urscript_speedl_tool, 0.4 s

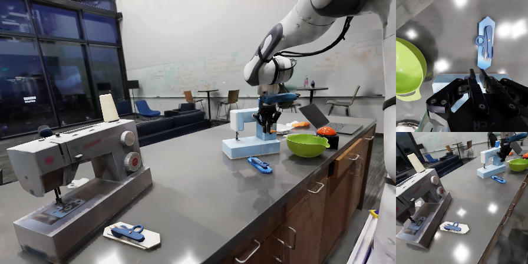R 312 245 894, 1 100 5, -99 2 -16, 17. Camera 414, -2 25 97, 100 7 0

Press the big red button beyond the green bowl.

speedl(in_tool([-0.069, -0.262, -0.004, 0.09, -0.28, 0.34]), a=5)
rq_move(254)
